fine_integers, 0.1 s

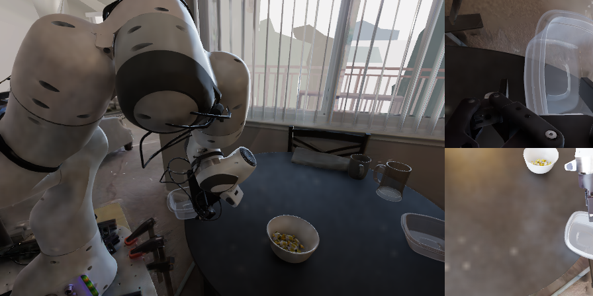R 366 119 59, -28 55 -79, 26 83 49, 79. Camera 75 -506 624, 50 76 -42, 83 -56 -1
36602,11937,5924,-2486,-26713,-7795,7854

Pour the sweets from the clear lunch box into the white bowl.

37250,8958,12371,-2469,-26659,-7521,8712
